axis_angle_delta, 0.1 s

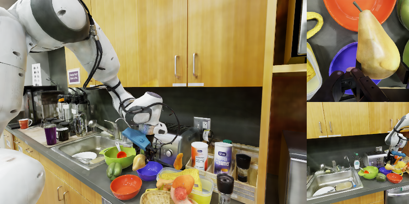R 557 -4 115, 14 28 -95, 21 93 31, 57. Camera -87 -384 482, 90 43 -11, 43 -90 -2

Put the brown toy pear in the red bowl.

position: -5.3 1.6 -0.8; rotation: -0.11 0.41 0.91 7.6; gripper: 1.7
